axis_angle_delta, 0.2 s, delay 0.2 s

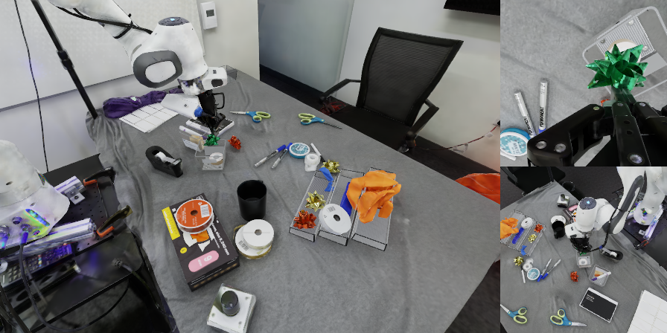R 541 -68 152, 17 2 -98, -29 96 -3, 4. Camera 258 -721 617, 40 63 -67, 82 -57 -5

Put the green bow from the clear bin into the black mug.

position: -1.8 -12.9 2.3; rotation: 0.01 -0.28 -0.96 26.4; gripper: 0.0
